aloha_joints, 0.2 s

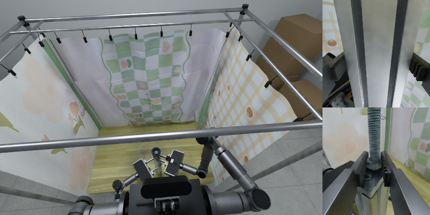R joints 2 114 -71 -111 148 -89 -25, 308 40 328, 48 87 -13, 88 -48 -1, 18. L joints -56 -113 104 -122 -62 62 -92, 311 23 219, 49 -87 -1, 87 49 0, 61. Camera -45 10 1294, 62 -3 -79, -8 -100 -2
[-0.979, -1.978, 1.818, -2.137, -1.076, 1.076, -1.605, 0.66, 0.026, 1.998, -1.246, -1.939, 2.591, -1.552, -0.445, 0.19]

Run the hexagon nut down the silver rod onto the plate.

[-0.978, -1.979, 1.818, -2.137, -1.075, 1.076, -1.605, 0.22, 0.026, 1.998, -1.246, -1.939, 2.592, -1.552, -0.445, 0.16]
